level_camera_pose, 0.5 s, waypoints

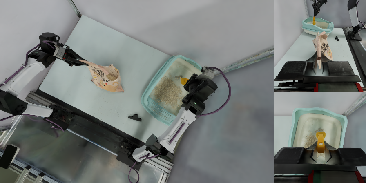R 325 688 137, 32 65 69, 91 0 -42, 21. L -291 654 243, 97 5 -26, -26 0 -97, 10. Camera 907, 1 99 11, 100 -1 0
R581672284532565569591500458021 L427663311597505474474500403010

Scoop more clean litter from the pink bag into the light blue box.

R559650274515567573591520463000 L427663311597506475475502403053
